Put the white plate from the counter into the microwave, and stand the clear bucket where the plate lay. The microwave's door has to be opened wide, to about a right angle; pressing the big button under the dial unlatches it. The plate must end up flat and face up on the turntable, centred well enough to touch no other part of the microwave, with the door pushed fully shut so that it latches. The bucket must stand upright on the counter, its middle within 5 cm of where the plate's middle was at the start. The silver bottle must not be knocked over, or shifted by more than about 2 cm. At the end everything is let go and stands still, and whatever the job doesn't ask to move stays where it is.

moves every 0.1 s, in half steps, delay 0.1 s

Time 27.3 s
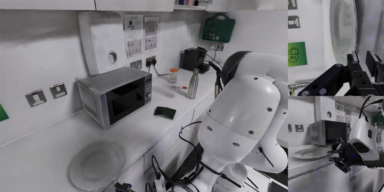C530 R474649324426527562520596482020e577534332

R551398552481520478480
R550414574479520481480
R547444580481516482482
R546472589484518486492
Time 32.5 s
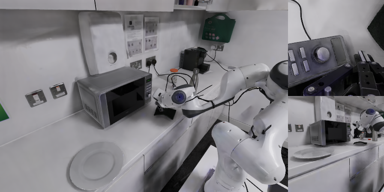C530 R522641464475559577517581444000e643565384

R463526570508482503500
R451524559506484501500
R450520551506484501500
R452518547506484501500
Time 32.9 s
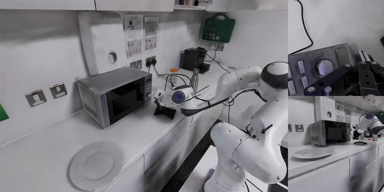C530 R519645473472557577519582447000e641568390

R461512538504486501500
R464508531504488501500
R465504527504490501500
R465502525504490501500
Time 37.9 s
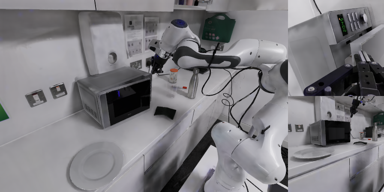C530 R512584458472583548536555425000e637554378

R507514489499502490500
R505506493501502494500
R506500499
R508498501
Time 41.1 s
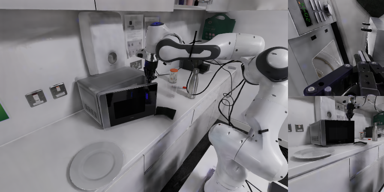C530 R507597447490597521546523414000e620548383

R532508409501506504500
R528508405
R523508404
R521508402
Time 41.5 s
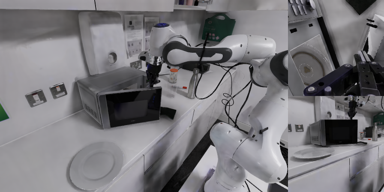C530 R510597433489597521545524414000e628550379

R515508401
R511506400
R509506400
R509506430
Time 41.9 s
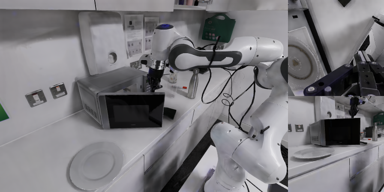C530 R510598418489597521546524414000e633551378

R503506433500506500500
R499506430500506500500
R493504418500506500500
R494502438500506500500
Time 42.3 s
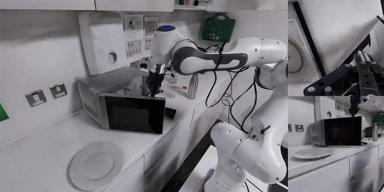C530 R509598407488597521546524415000e634552377

R487502435500508500500
R480502430498508500500
R473502419498506500500
R464502412500506498500
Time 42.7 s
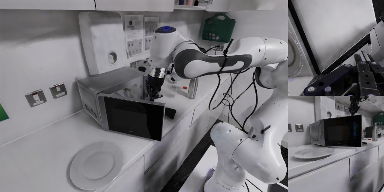C530 R507598396488597521546524414000e633551376

R456502411502506498500
R458502427502508498500
R450502430502508498500
R445502433502508498500
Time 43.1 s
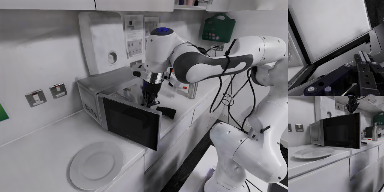C530 R502599383488597521546524415000e629548376

R449498448502508500500
R440494447502508500500
R434492442502508502500
R441492453502508502500
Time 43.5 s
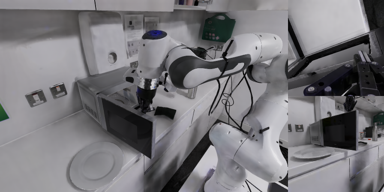C530 R496599374489597520546523414000e623545375

R458476471502508502500
R473460492502508500500
R481424496503506504520
R487396492506506503520
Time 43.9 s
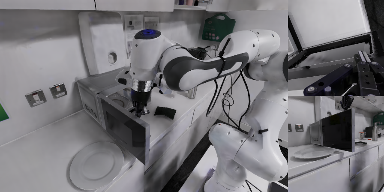C530 R492596370488597521545524414002e618542374

R475414467515502508518
R462444443526500511509
R455478437530502510500
R445498437536502513500
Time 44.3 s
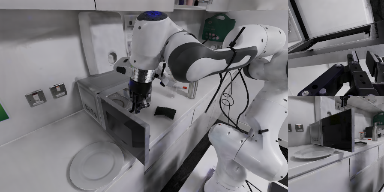C530 R490585362482595527546532417020e616541371

R437506438539502517500
R438508442537500519500
R440518442537498523500
R441528439538496525500
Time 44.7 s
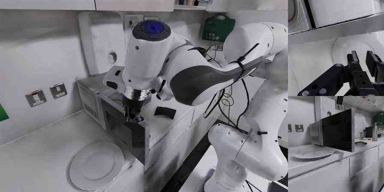C530 R483587351475588542546548425020e611537366

R451528452531496524500
R458540455530494524500
R462550457530492526500
R469548466526492525500
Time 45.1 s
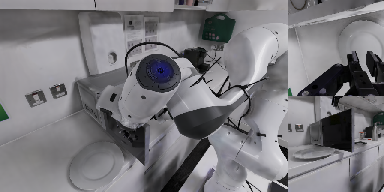C530 R478593343465578553543563436020e608535362

R475560467524488525500
R480568468524486525500
R482570472521486523500
R488578473519486524500
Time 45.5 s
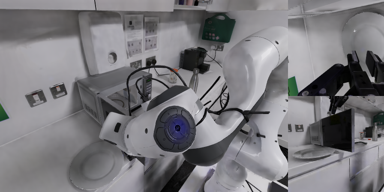C530 R476603338455567559541574447020e606534359

R491582475519484524500
R493588475519482524500
R493566481515486518500
R493568481513486518500
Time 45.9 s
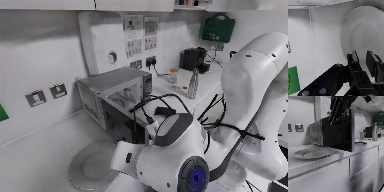C530 R476616335446558561539582457020e604533357

R491570479513484518500
R491578477515482520500
R491568479512486517500
R491562479510486515500
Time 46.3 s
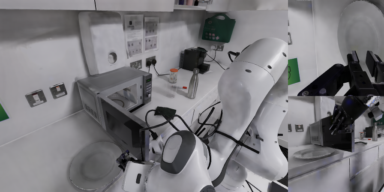C530 R477626333438549561536587466020e600532353

R489552479508488515500
R489546481506488513500
R490542483506488513500
R490536483504490512500
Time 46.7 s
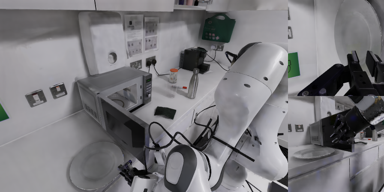C530 R477634331433543560533590472020e596532349

R490530483503490510500
R490526483501492508500
R490522485501492508500
R490520485501492510500
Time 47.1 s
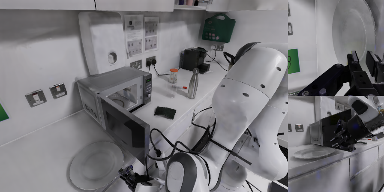C530 R477638330431541560532591475020e593531346

R492522485501492510500
R492518485501492508500
R492512487501494506500
R492504489501496506500
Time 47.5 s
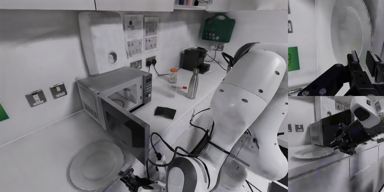C530 R477640330430539559532592476020e591531344

R490500489499496506500
R490498489499496508500
R490498489499496508500
R493500491499496506500
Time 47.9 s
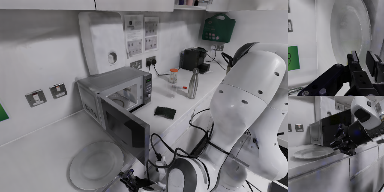C530 R476640329428539558530592476020e590531344

R495500495
hold
hold
hold
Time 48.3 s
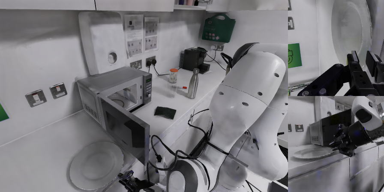C530 R476640328427538557529593476020e590531343

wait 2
R499514504504500503500
R497530504507500507500
R499546504510502511500
R498556502512502513500
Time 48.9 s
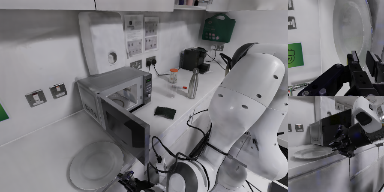C530 R475642329426534558526594478020e587532340

R494556501512500511500
R488550502510500511500
R477536507507500507500
R467522512
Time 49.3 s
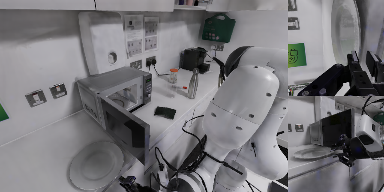C530 R475650330424527559521596483020e579533333

R462512517
R459508526
R462506529
R466508529
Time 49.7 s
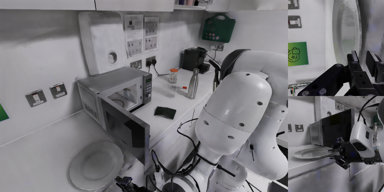C530 R470650332423524560519597486020e575534330

R471510524
R480512515495502495500
R482514513495502495500
R482514515495502495500
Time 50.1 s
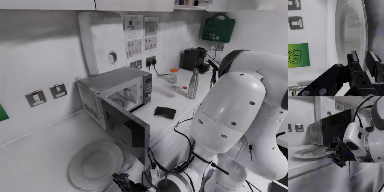C530 R468650334423523560518597486020e573534330

R478514517495502495500
R477514521495502495500
R480514519495502495500
R486514514495502495500
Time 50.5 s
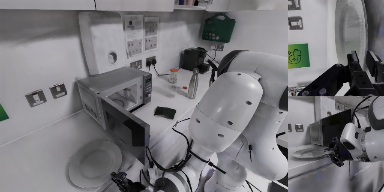C530 R466650336423523560518597486020e573535330

R489514510495500495500
R493514507495500495500
R493514507495500495500
R495514509495502495500
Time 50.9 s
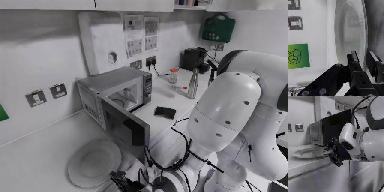C530 R465650336423524560519597485020e572535330

R495510507
R496506503
hold
hold
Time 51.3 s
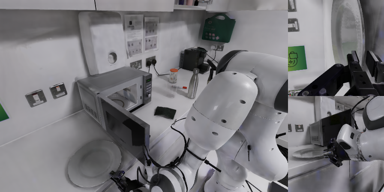C530 R464652337424526560520597483020e572535330

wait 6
R496498503
R493496507
R487496512
R484496516
R482498519
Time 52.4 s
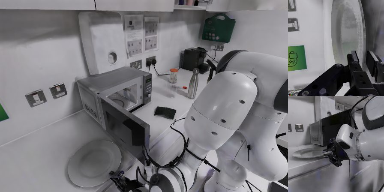C530 R463651338424526560520597483020e571535331

R482500519
R486500516
R489500512
R493500509
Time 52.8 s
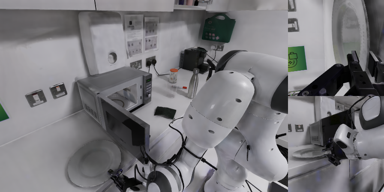C530 R462651339424526560520597483020e571535331

R493498507
R495498507
R495498507
R495498507
R495498505
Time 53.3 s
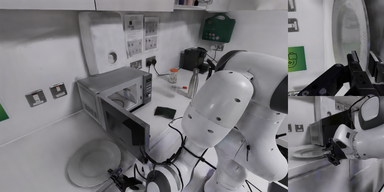C530 R462651340424526560520596483020e571535331

R496498503
hold
hold
hold
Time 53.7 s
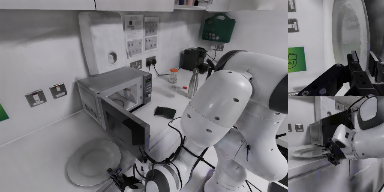C530 R461651340424526560520596483020e570535331

hold
R500498498500500500480
R502498498500500500480
R502498498500500500482
R502500498500500500492
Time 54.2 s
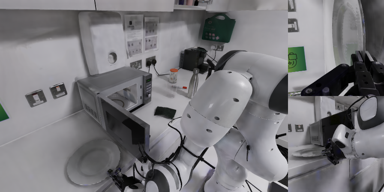C530 R461652340424527560521596483006e570535331

R502498500502500502495
R502498500502500502495
R502498500502500502495
R502498500
R500496500
R500496500
R500496500
R500480500
R500462500
R500418500
R500378500
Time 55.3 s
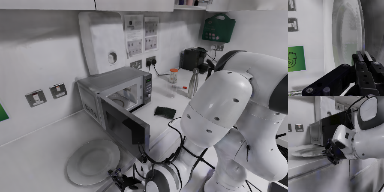C530 R461650340424526560521597485006e572535332

R504386501
R511414507
R517454508
R519482509496504499495
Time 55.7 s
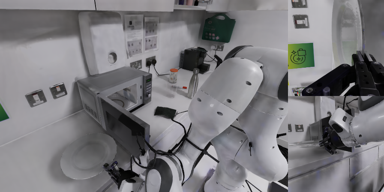C530 R459637339423524559519597486006e579533337

R517492508496504497495
R511492505
R506490501
R502492498
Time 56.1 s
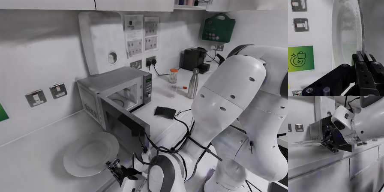C530 R461637341425525561520597484006e581532339

R499496496
hold
hold
hold
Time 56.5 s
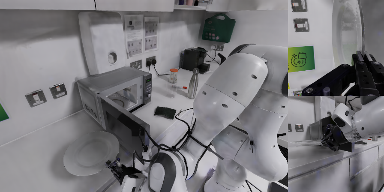C530 R461636340424526560520597484006e583532341

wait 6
R496456499500504500495
R491408495500510498495
R489362491498514500495
R487332490498516502495
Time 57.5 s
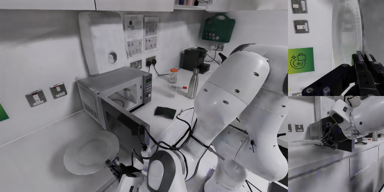C530 R460629340428529563522596482006e586532343

R491320491498518502495
R495322493500518500495
R495328493500518500495
R493332493502518500495
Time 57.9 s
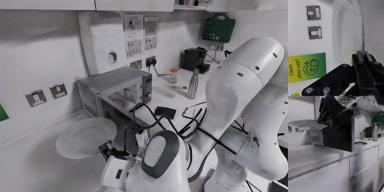C530 R459604338434531568521595477006e594532349

R498344500502518500495
R503354508502520500495
R516372526500520500495
R525386539500520500495
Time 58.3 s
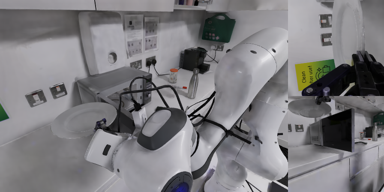C530 R460584340441533574520594474006e599532352

R538410555498518498495
R545428565498516498495
R543446563498512500495
R546460571498512500495
